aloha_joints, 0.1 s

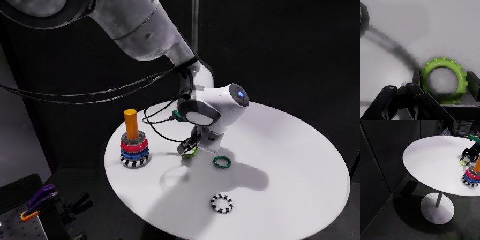R joints -20 45 8 -98 39 129 53, 636 -34 12, 4 57 -82, 100 -9 -1, 66. Camera 178 -483 491, 60 64 -48, 73 -69 -1
[-0.342, 0.793, 0.132, -1.711, 0.683, 2.259, 0.924, 0.75]

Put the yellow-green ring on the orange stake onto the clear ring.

[-0.345, 0.788, 0.135, -1.719, 0.691, 2.258, 0.913, 0.53]
